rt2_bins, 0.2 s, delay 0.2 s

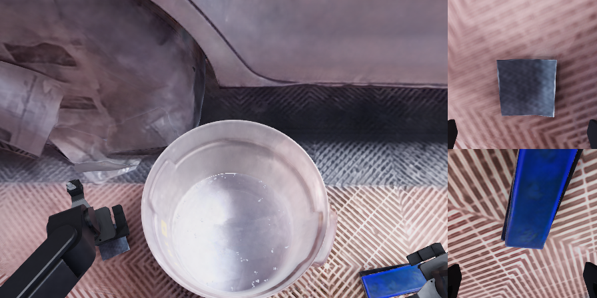R 341 -473 114, 11 -9 -99, 91 41 6, 94. L 437 218 84, 11 4 -99, 38 -92 0, 99. Camera 273 -62 896, 42 1 -91, 2 -100 0

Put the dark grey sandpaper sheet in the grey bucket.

0 128 128 128 128 128 128 10 128 128 110 128 131 133 1
